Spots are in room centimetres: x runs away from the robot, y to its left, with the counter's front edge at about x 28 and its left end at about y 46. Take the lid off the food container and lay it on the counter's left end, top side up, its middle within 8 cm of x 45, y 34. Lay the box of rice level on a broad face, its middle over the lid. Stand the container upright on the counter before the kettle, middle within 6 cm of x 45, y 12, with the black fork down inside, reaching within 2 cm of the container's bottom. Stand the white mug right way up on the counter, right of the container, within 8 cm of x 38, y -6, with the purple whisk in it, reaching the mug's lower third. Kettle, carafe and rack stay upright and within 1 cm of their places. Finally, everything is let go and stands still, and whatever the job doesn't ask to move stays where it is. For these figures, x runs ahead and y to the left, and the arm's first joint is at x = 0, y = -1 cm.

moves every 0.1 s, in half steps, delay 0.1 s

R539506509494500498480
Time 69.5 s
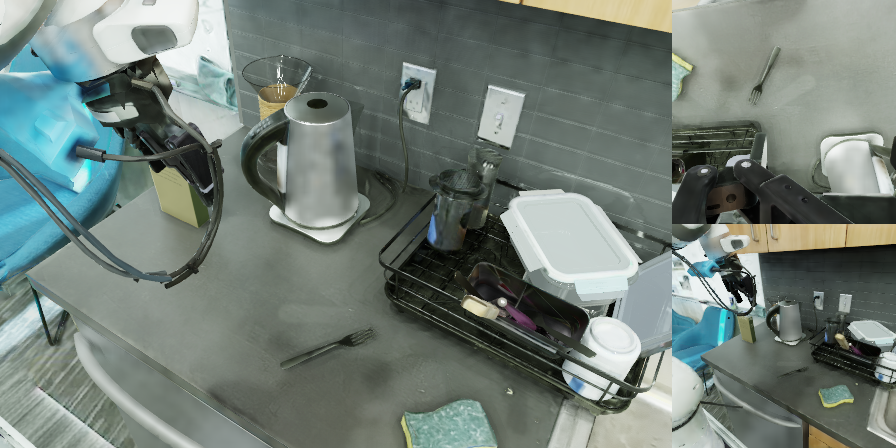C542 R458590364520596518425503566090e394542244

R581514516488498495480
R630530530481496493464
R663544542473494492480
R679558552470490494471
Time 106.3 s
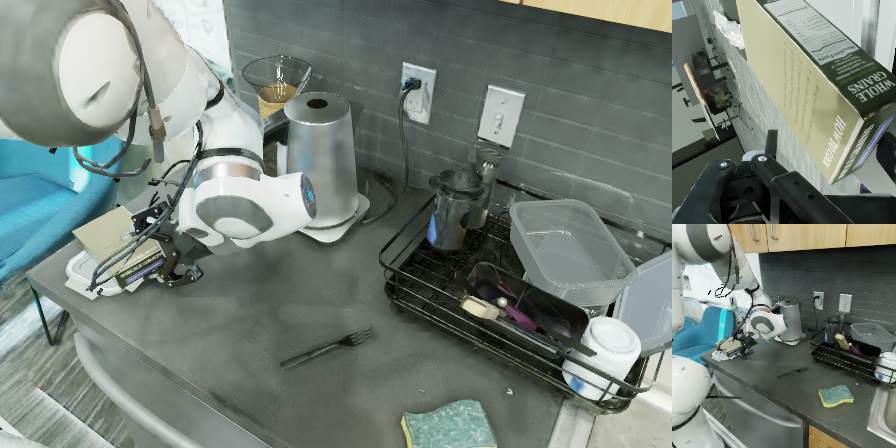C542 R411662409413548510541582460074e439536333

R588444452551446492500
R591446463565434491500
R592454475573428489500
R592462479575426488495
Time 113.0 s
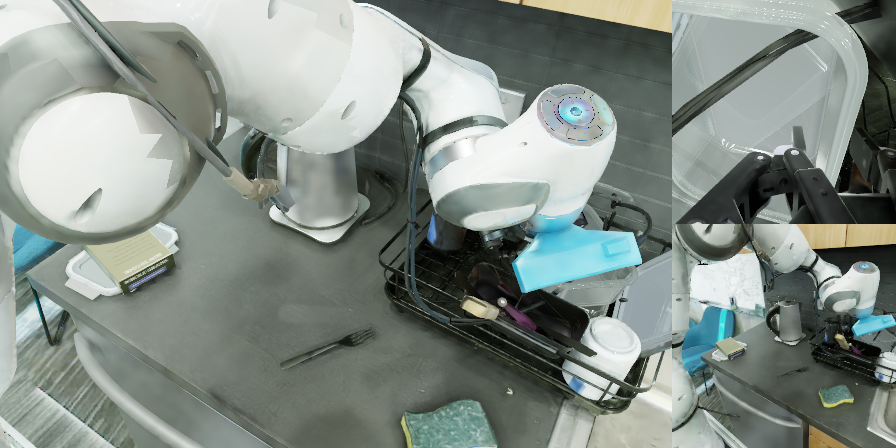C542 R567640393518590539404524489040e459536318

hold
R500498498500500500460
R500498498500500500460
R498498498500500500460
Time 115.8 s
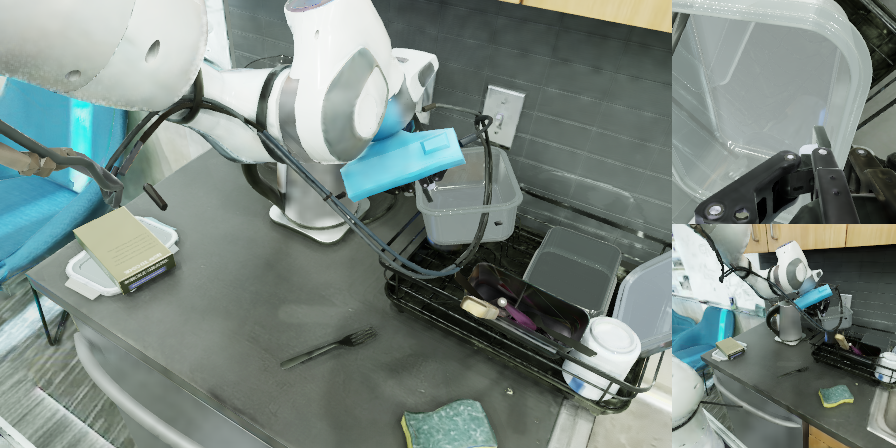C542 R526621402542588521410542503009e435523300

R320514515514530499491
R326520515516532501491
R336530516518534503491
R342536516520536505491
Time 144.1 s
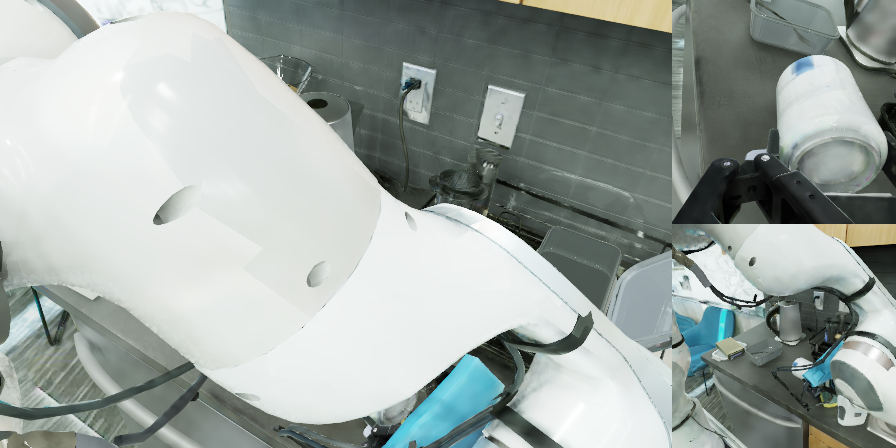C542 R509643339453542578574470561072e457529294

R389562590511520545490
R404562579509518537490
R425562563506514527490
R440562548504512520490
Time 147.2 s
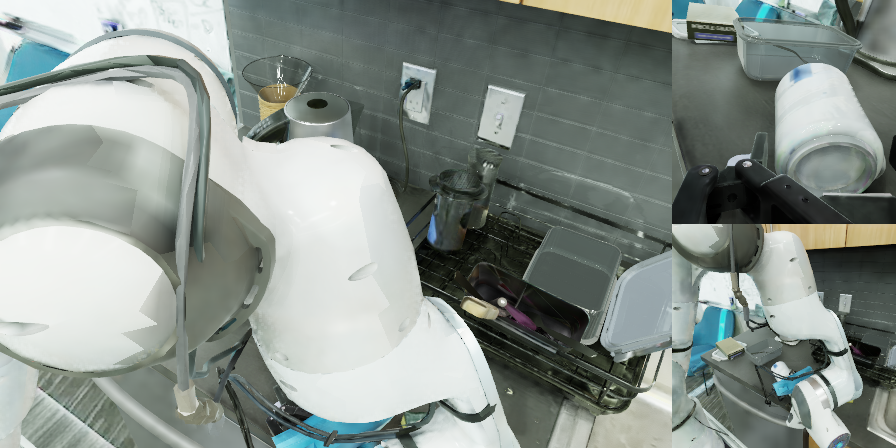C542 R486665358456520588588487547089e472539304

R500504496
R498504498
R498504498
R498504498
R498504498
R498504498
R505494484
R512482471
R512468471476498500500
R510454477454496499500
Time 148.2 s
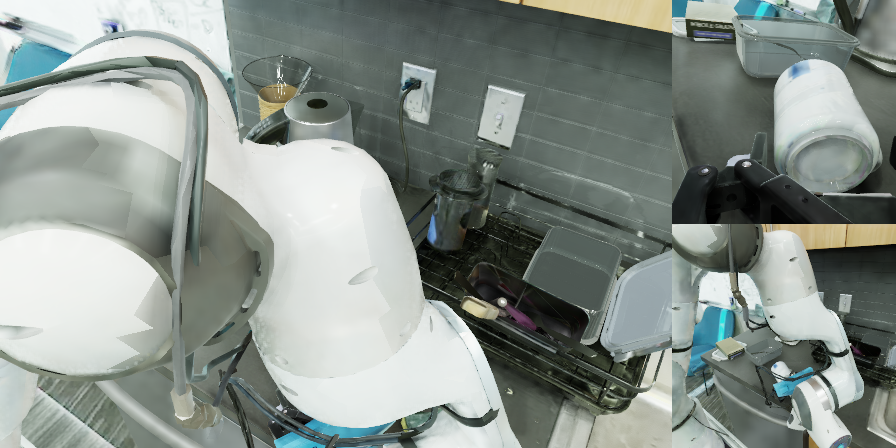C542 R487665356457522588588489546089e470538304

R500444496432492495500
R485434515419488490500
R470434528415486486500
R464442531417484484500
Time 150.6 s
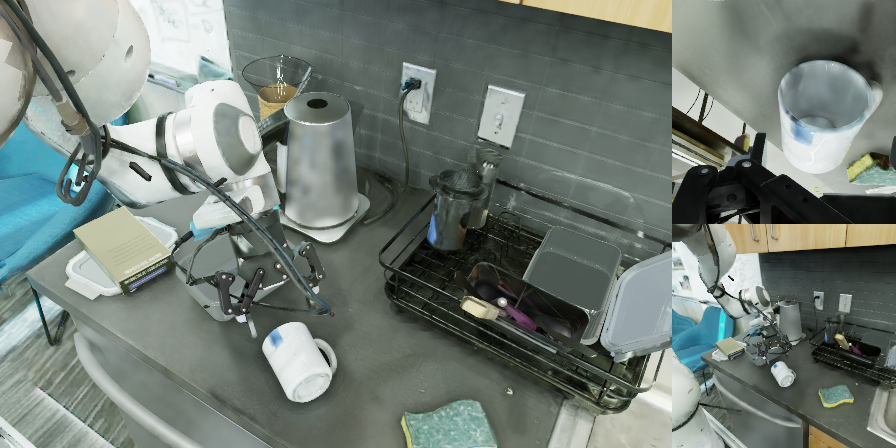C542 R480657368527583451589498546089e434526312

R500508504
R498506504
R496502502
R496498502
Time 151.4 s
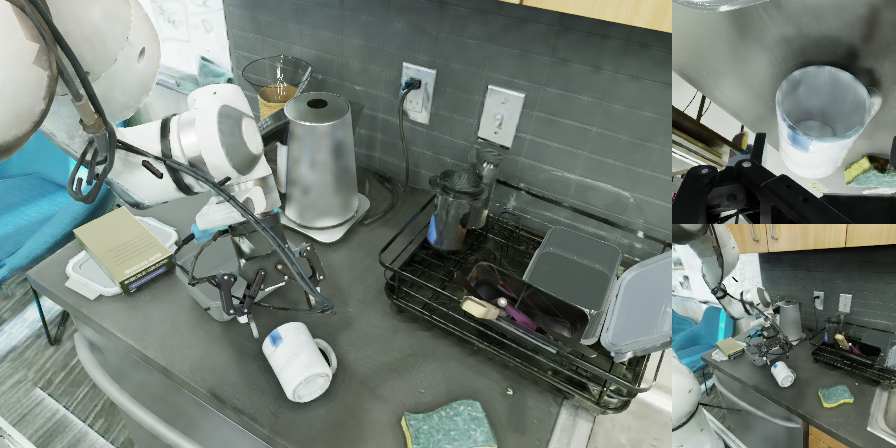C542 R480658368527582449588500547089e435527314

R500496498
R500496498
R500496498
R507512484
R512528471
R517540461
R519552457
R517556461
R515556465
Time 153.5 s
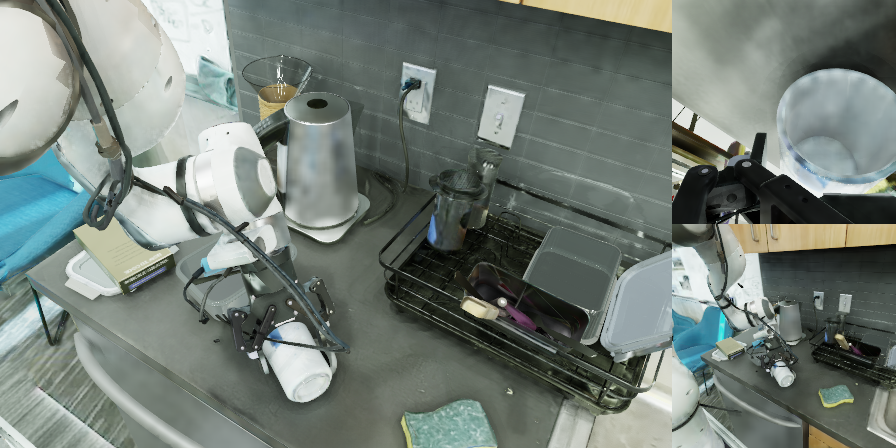C542 R484668360527582449588500547089e438527315

R500498502500498500460
R500498502500498500460
R500498500500500500460
R498498500500500502460
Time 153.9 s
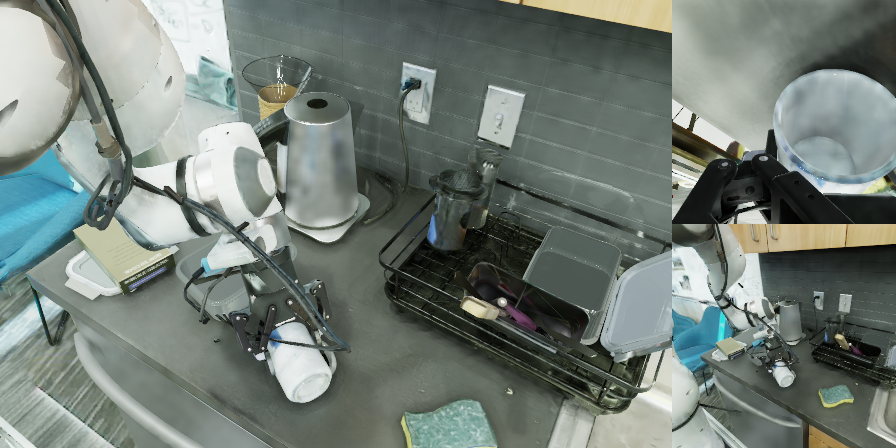C542 R484668361528582450588500548074e438527315

R498498500500500502460
R498498500500500502460
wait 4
R498482500
R498466500
R498452500507500517490
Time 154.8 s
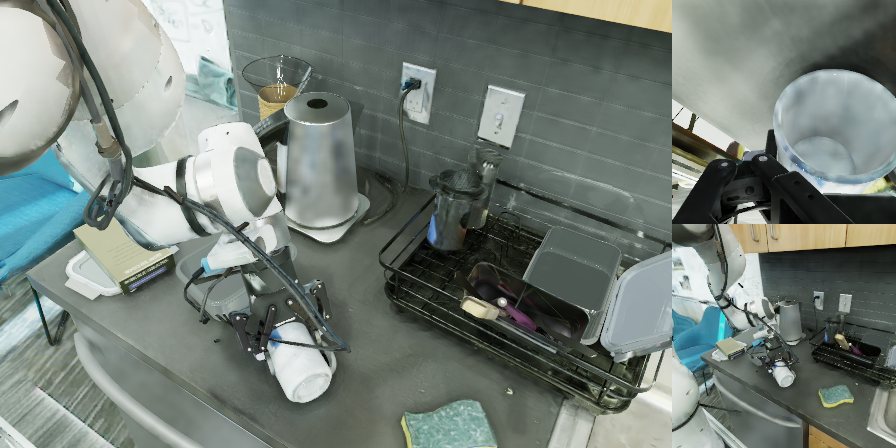C542 R484668361527582450588500547074e438527315

R498438500516502531490
R500434498530504548490
R504436498546506560490
R504448496559508563490
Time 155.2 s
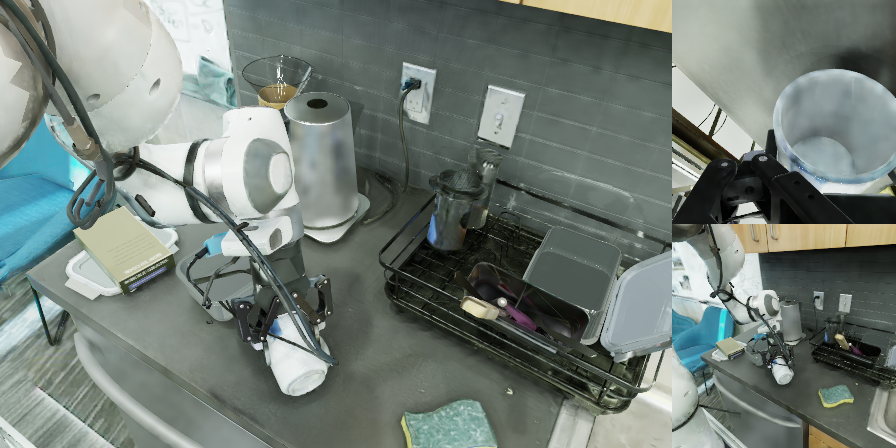C542 R482664362509589456588513546074e436526310

R500458494566510561490
R494468494572510554490
R488474499577512548490
R486478503579512540490
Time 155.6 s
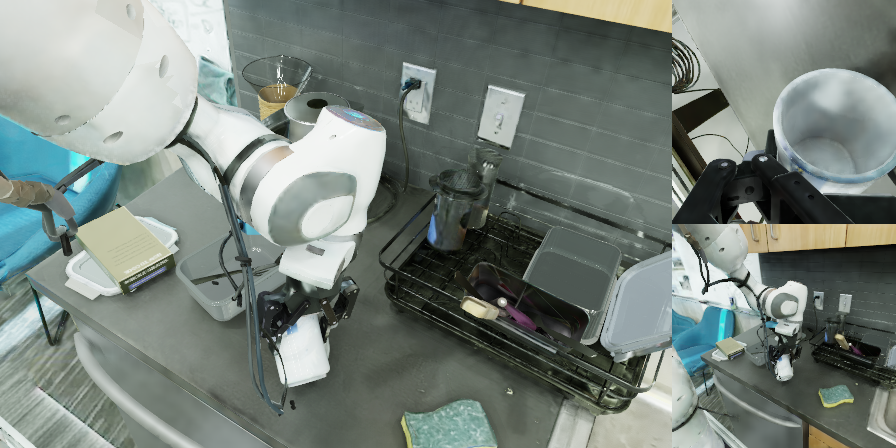C542 R483659363474596490584528547074e434523301

R483478507582512534490
R485480509582514526490
R487480511583516520490
R487482513581518510490
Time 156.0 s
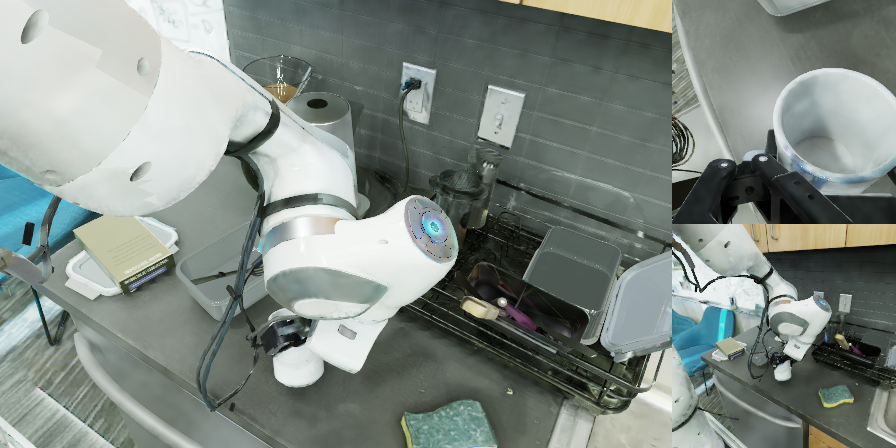C542 R482658364457584532582523552074e435523296

R487482517582518504490
R489496515564516499490
R491510513548514498490
R493522512526508498490
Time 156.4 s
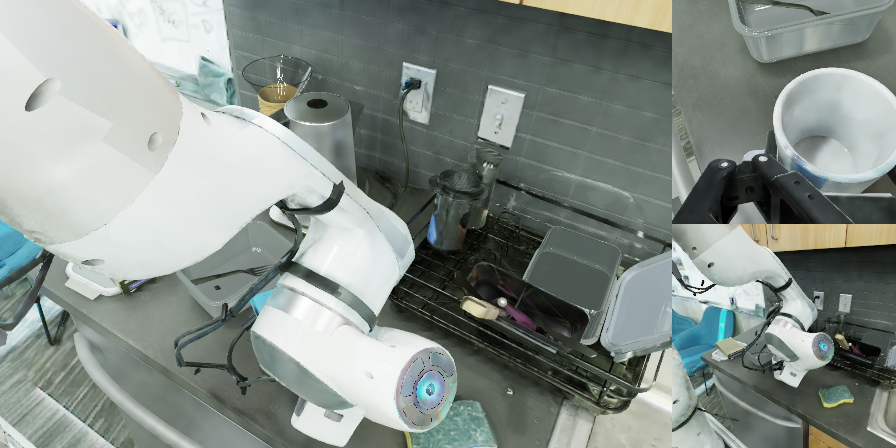C542 R481658365460564565587504549074e438523294

R495530512514502501490
R497520512508500503490
R501510514508500503490
R503498516508500503490
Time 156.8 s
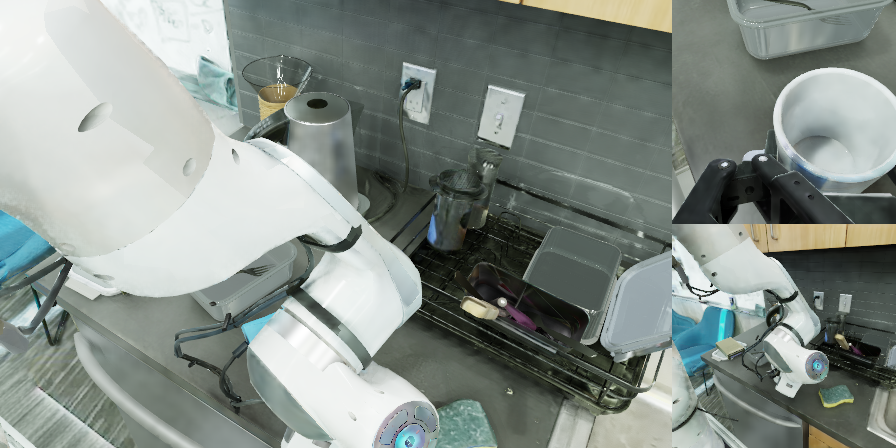C542 R480662365462561570588500547074e441524296

R505492516506500500490
R505492514
R505492514
R503494512
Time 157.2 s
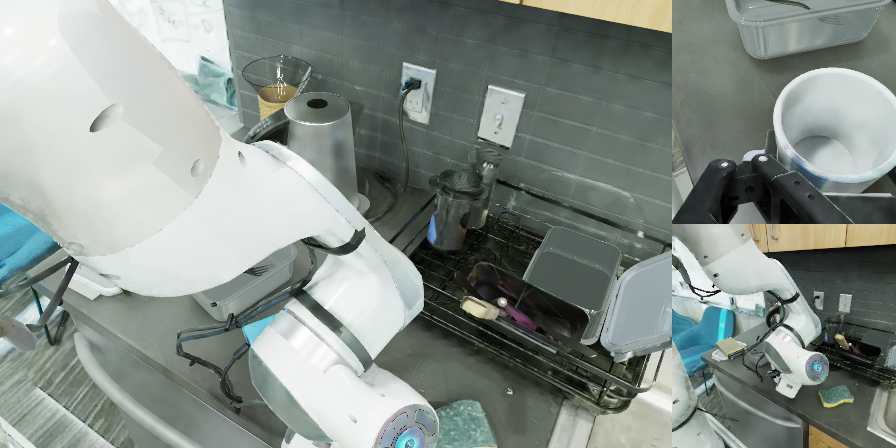C542 R481662366462560571588500547074e442524297

R501498510
R500500506
hold
hold
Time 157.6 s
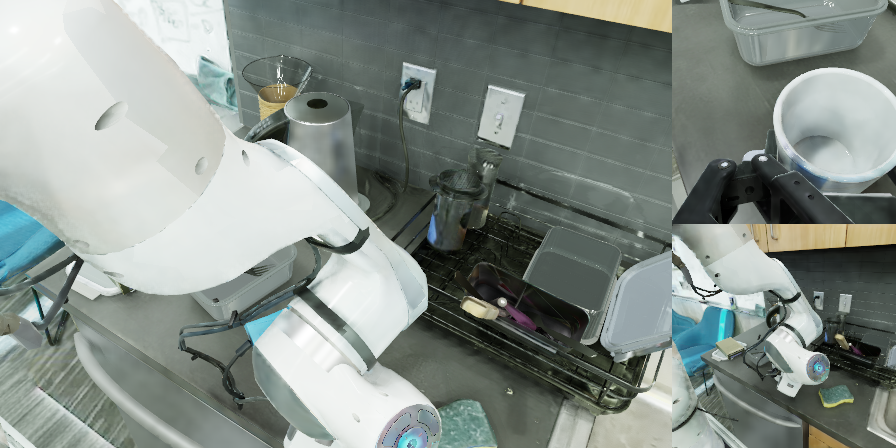C542 R481662367462559572588499547074e442524297

hold
hold
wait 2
R500500498500500500516
R500500498500500500516
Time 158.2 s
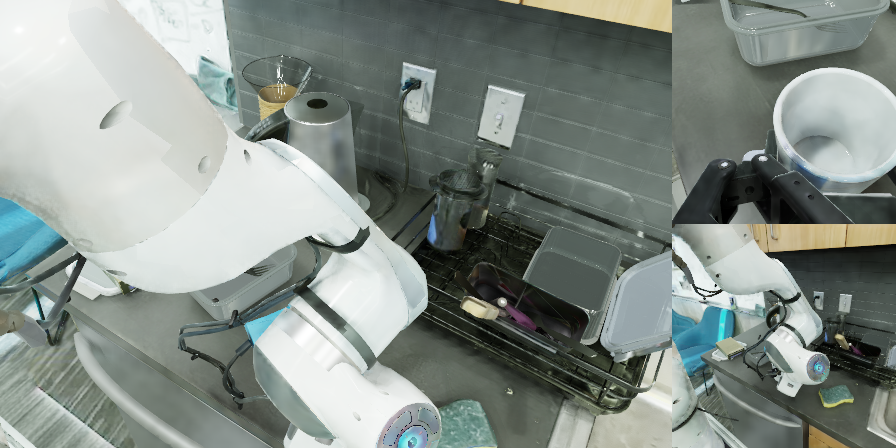C542 R481662367462559572588500547074e442524298

R500500498500500500516
R500500498500500500513
hold
R498502496
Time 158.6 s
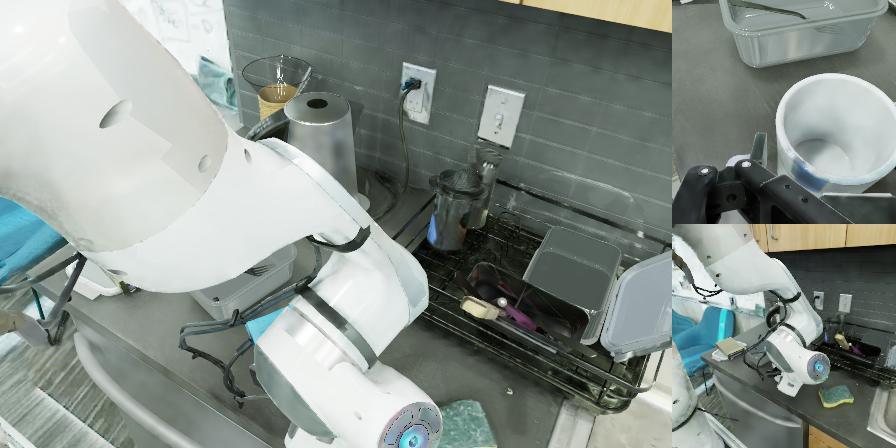C542 R481662367462558572588499547089e442524298

R498502496
R498502496
R498502496
R498502496
R498502496
R505490482
R513478467
R520458453
R526438448500496498500
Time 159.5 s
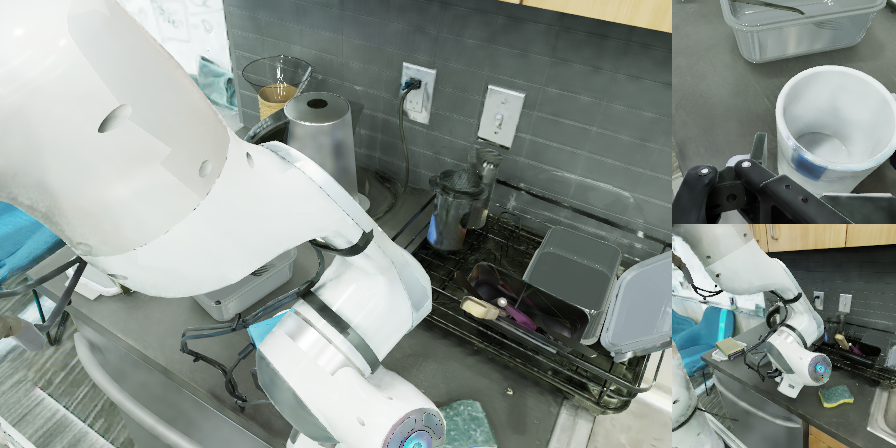C542 R482662365462559571588500547089e442524297

R543398461495484482500
R556366474490470467500
R572336499482458448500
R583320518477452436500
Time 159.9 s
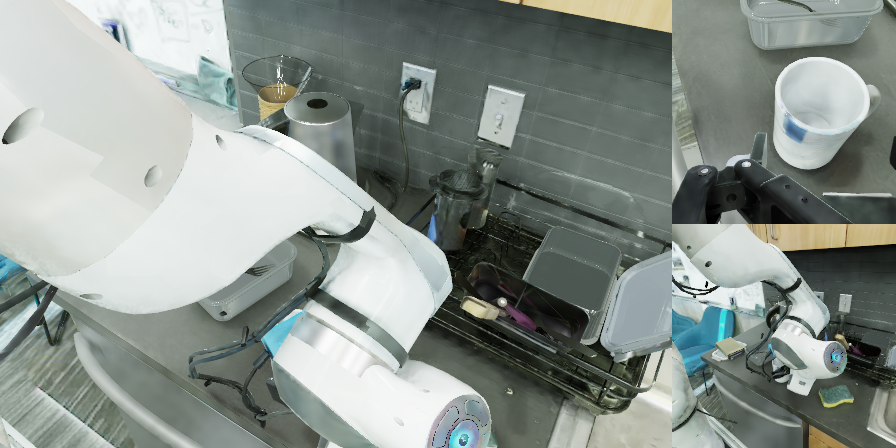C542 R489652358460564565581492558089e436523290

R592322531469450431500
R599330538465450429500
R613348539461448431486
R626362536459448435486
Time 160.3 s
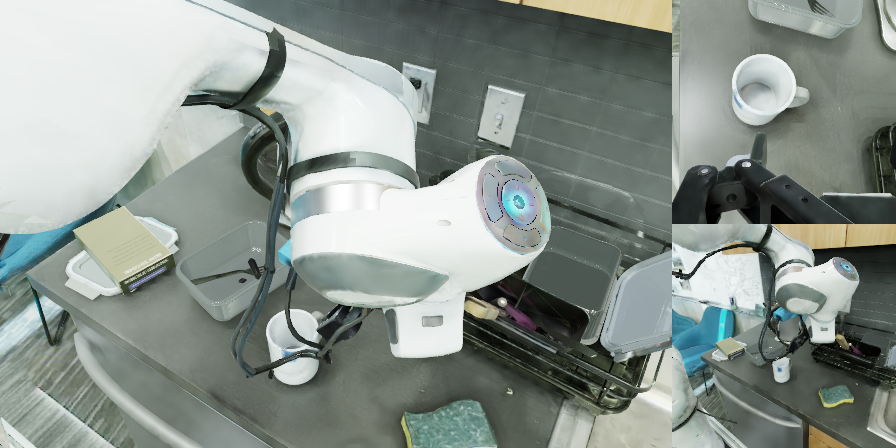C542 R503626362471585545556477580089e424522283

R646386527456442441474
R665408518454438446486
R678454503457432459475
R687494492458428471486
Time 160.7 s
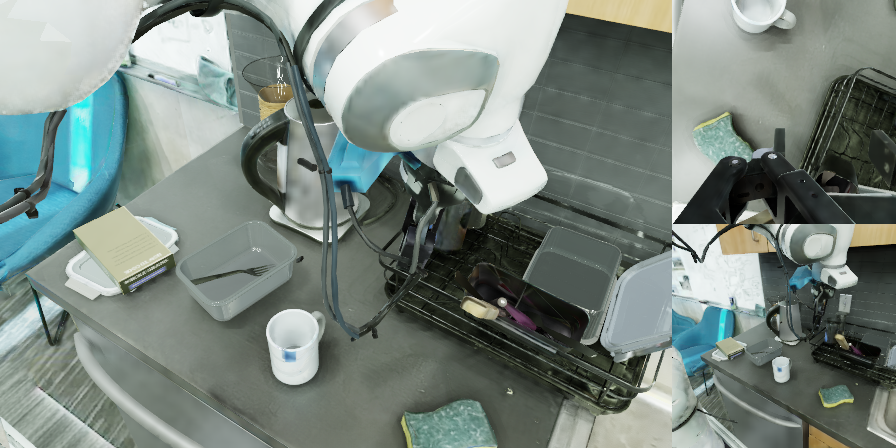C542 R522608364491598520521482596064e427522288

R670534479463434483478
R653556469468442494489
R619560471476456498490
R592556477482466501500
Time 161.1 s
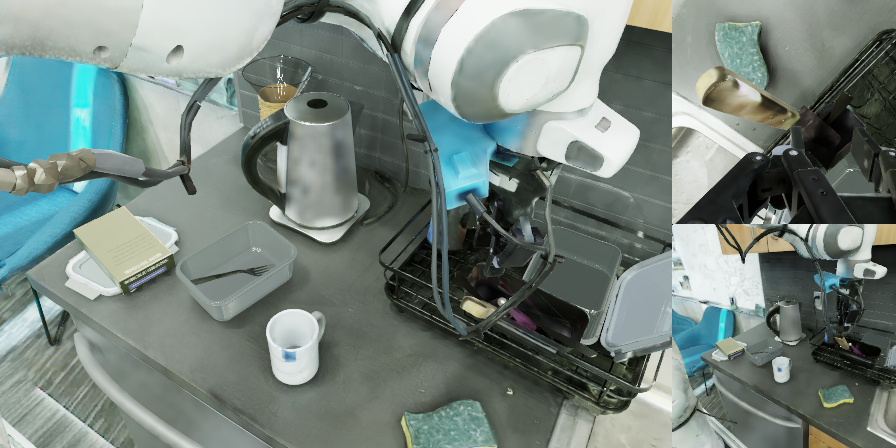C542 R544613360496600502487497599041e442525299

R559530488488480499500
R536506497492488497500
R522488502494494496500
R516480501494496496500
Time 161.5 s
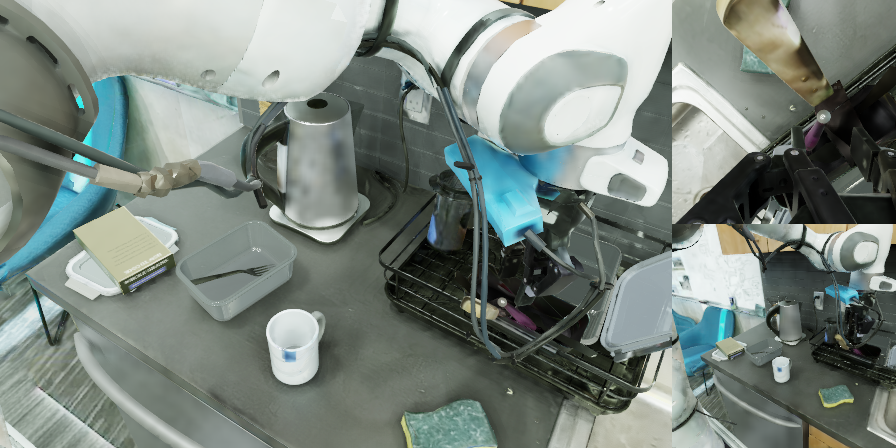C542 R551621358494600497477501597041e450528305

R514480499496498496500
R512482501496498496500
R510488501
R506494502
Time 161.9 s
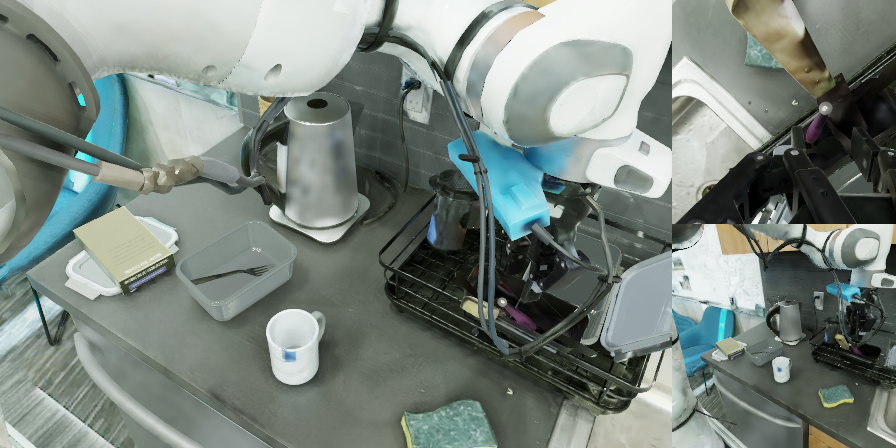C542 R553619357496600496476503597041e451528305

hold
hold
hold
hold
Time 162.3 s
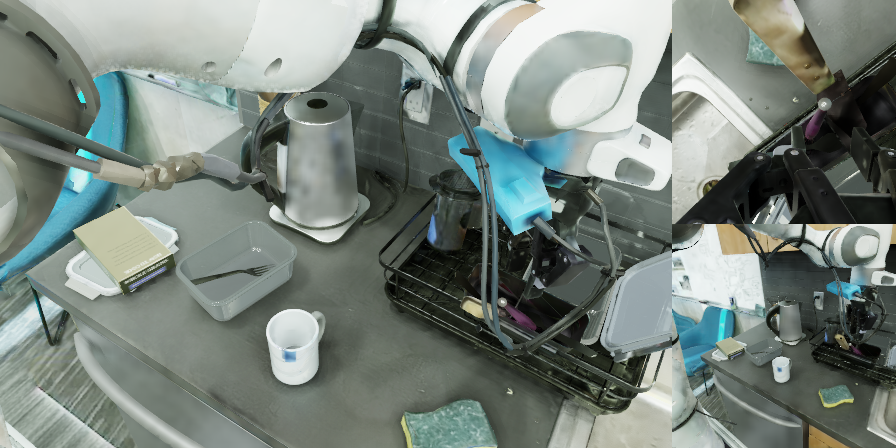C542 R553618358497600496475503597041e451528305

hold
hold
hold
hold
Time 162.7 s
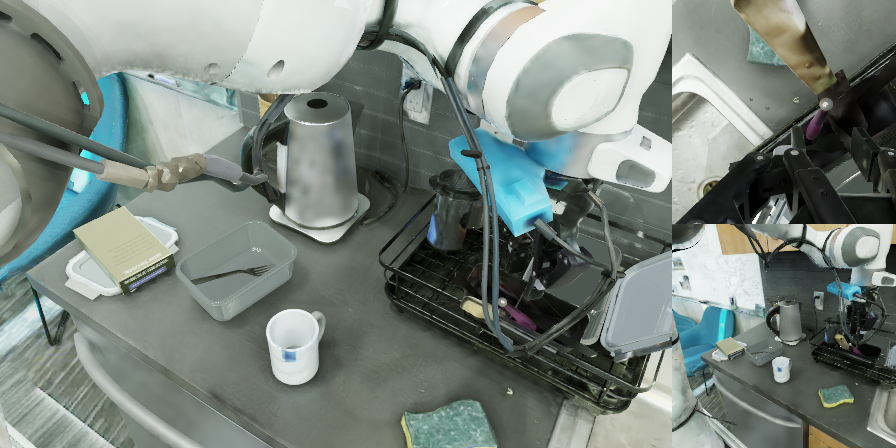C542 R553619358496600495475504597041e451528305

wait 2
R498522500504510496490
R496546500506518494489
R494564500509518493486
R490574499508516495495
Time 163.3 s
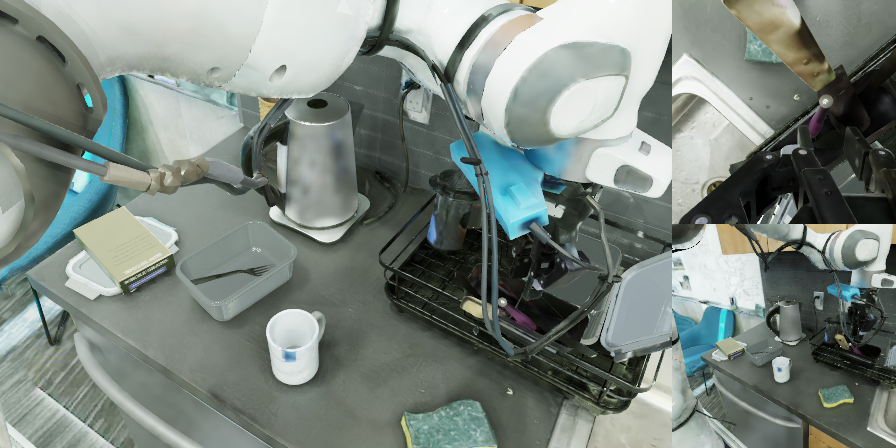C542 R554620358498600496478503598031e451528305

R488568499508510497500
R488560501506506498500
R490538501506504498500
R490522503506504498500
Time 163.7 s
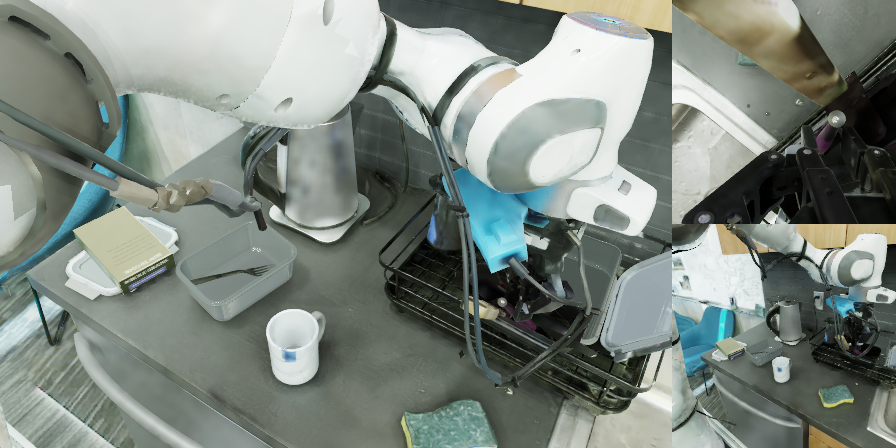C542 R554631357500600497484503599026e452529306

R490510503506504498500
R490504503506504498500
R490504503506502500500
R490504503506502500500
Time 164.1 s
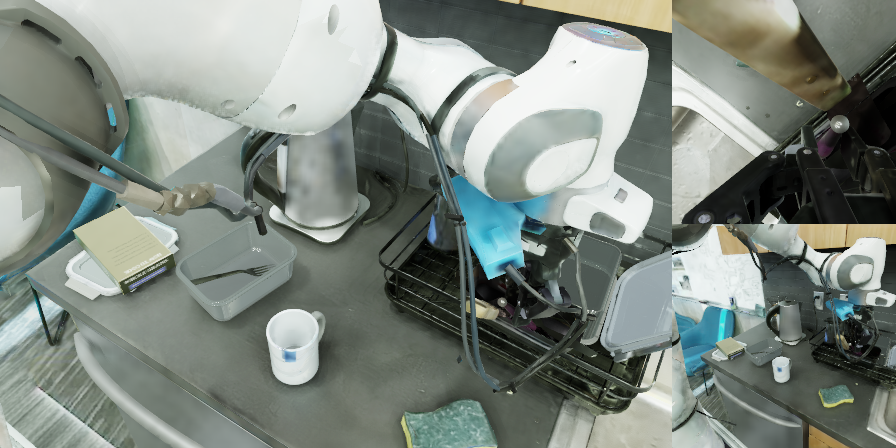C542 R554632357500600497485503599026e452529306

R488502503506502500500
R490500501
R492496499
R492492497
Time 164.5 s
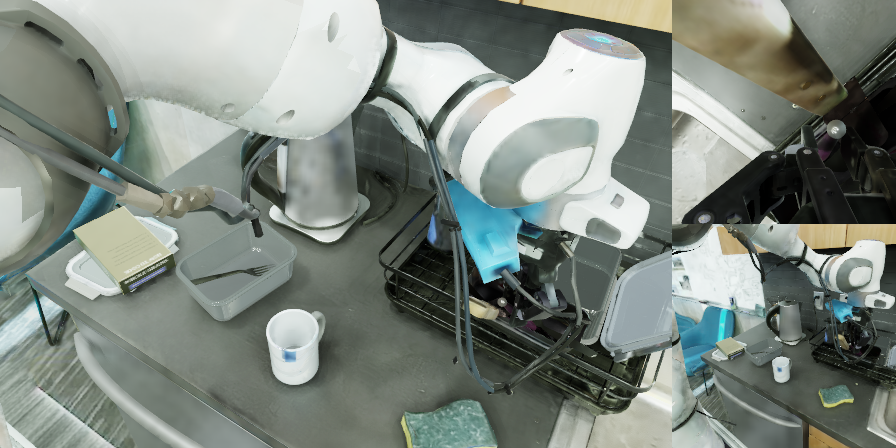C542 R553634358500600499486501599026e452529306

R494492496
R494492496
R496496498
hold
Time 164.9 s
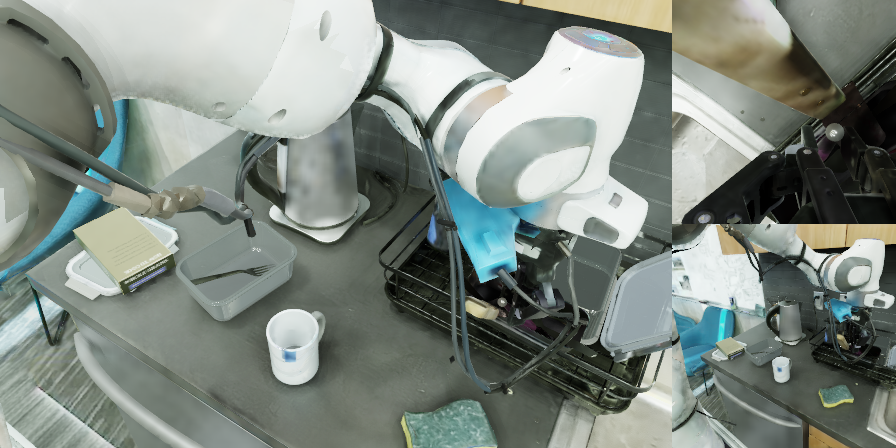C542 R553633358500600500486500599026e451528305

hold
hold
hold
hold
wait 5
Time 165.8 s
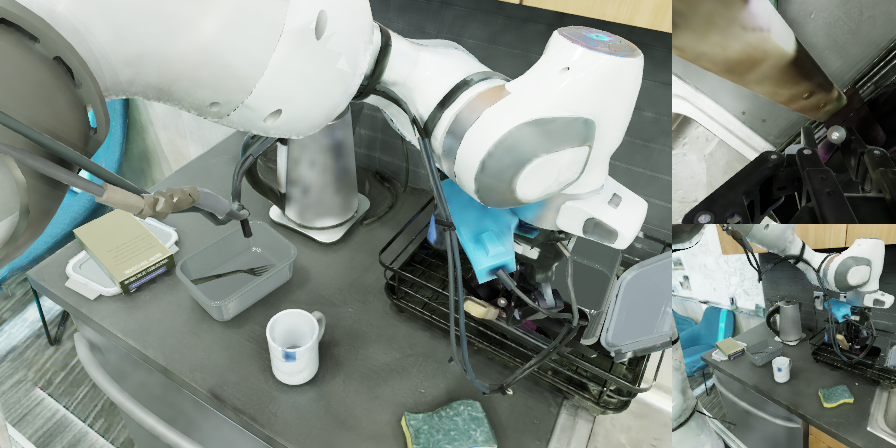C542 R552633358500600500486500599026e451528305

R502502502500498500474
R502502502500500500474
R504502500500500500474
R504502500500500500490
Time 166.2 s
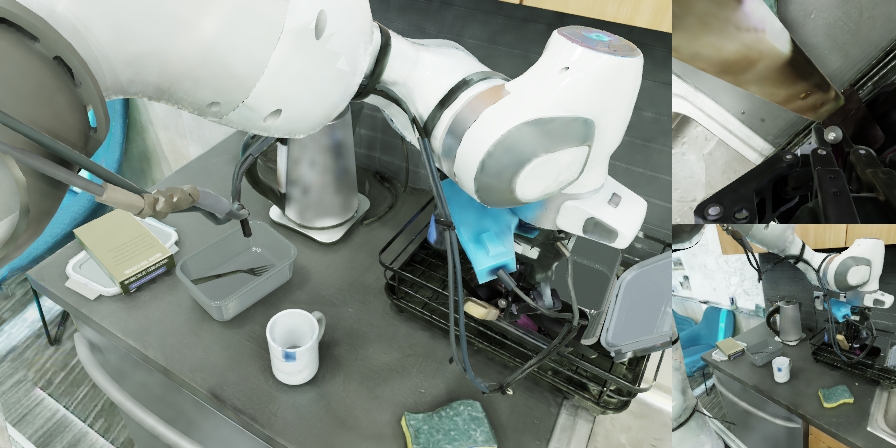C542 R552633358500600500485500599010e451528305

R504502500500500500491
R504502500500500500491
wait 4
R504490498502498502491
R504478496502498504491
R501458488507492511491
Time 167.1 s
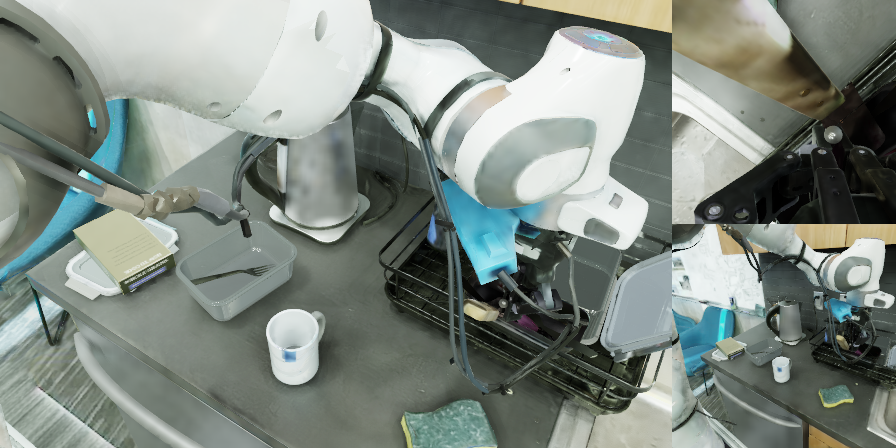C542 R552632358500600501485499599010e451528305

R496440480511488517491
R490424471514486521491
R487412463516484523491
R477398458514486521491
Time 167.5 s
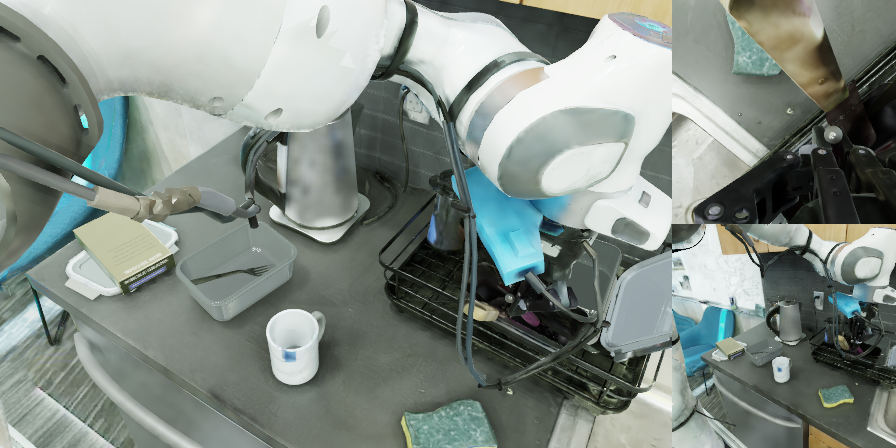C542 R552626355491599506479492598010e451528304

R471388456513488517491
R465378455511490515491
R459374455511490513491
R438372473516498503491
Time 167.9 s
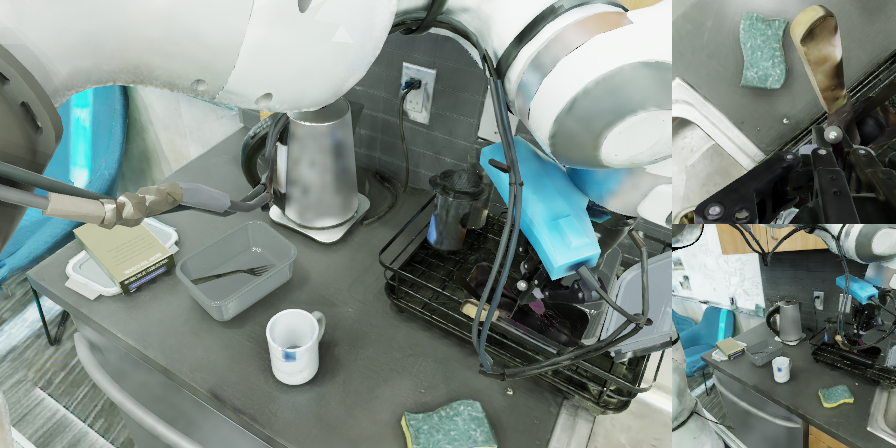C542 R550612349481598512474484595010e450527300

R418372494520508496491
R374390517517512493491
R331408529508516495491
R297448539494522506491
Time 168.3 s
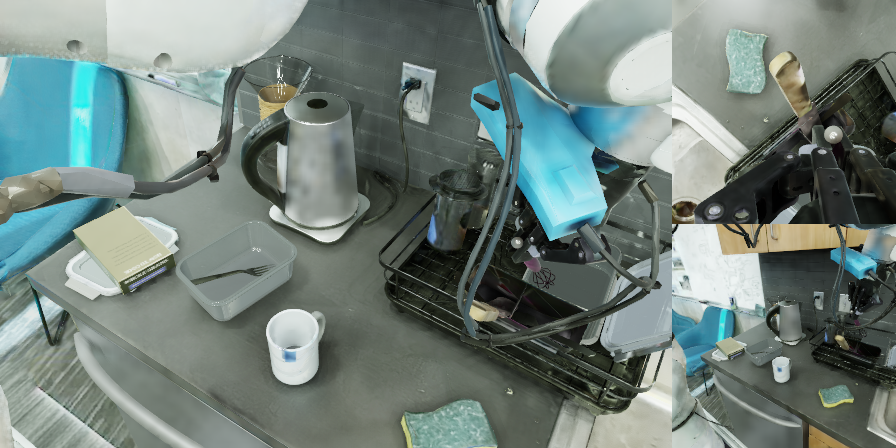C542 R542595349483596521474475593010e441524294

R278482541483526513491
R283522536472532522491
R295550527466538526491
R318576520466548530491
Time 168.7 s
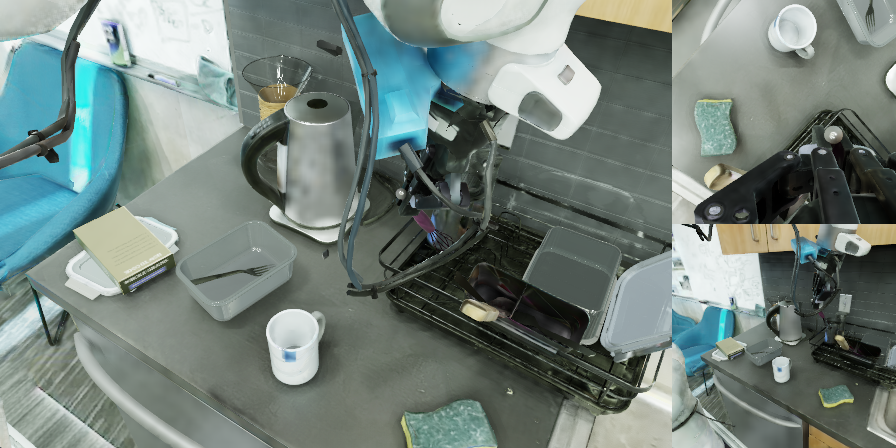C542 R512591359476595518487478597010e424522287

R334588518468554532491
R356592517476556530491
R377588515480556527491
R405580509485550519491
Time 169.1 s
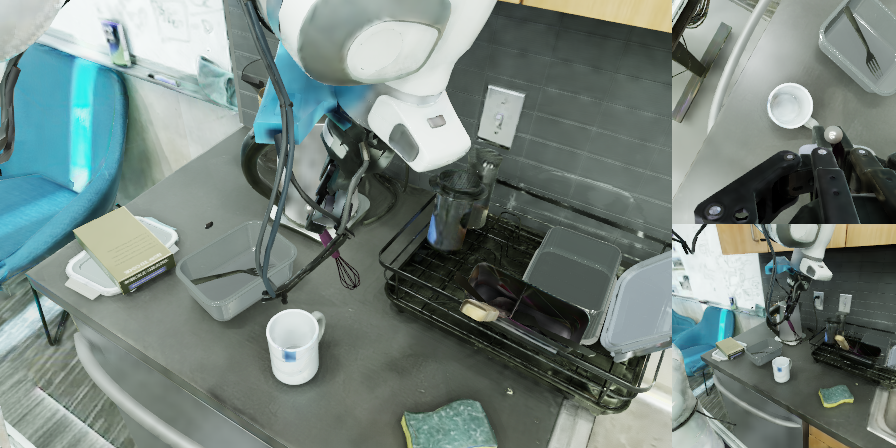C542 R489604365462592512512492599010e420522286

R423572506487544513491
R448544498490530505491
R465520491492520499491
R477500490494512496491
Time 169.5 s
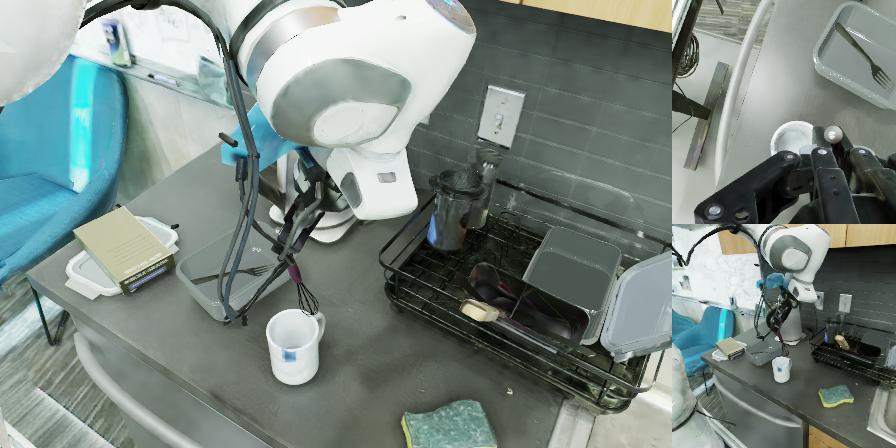C542 R480615368456589514529499596010e419522286

R483492491496510496491
R483490491496510496491
R483492491496508496491
R485494491496506496491
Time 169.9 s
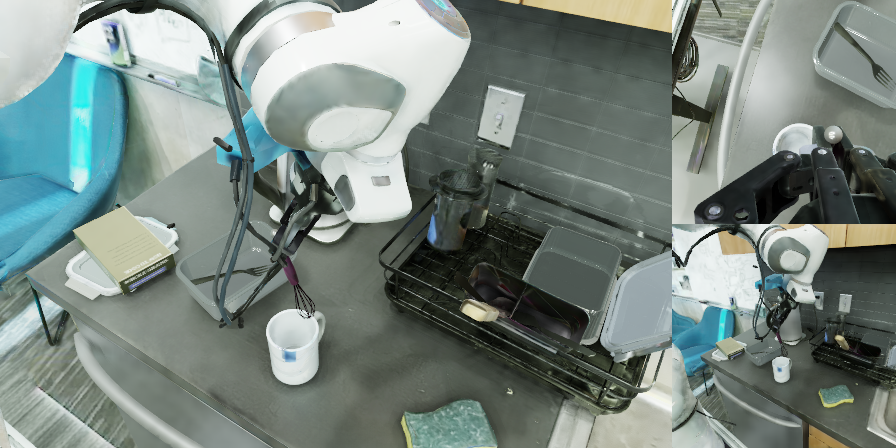C542 R479615368456589515532500595010e418522285

R491498491498504496491
R497500492
R502502494
R506502496
